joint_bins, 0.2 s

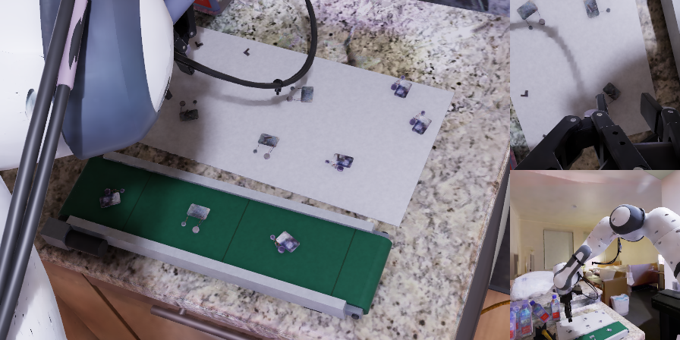R joints -1 32 12 -106 -18 130 -35, 608 82 89, -8 -15 -99, -84 55 -1, 39. Camera 9 -204 863, 51 19 -84, 10 -98 -16

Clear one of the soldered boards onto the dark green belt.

128 130 125 125 136 137 148 113
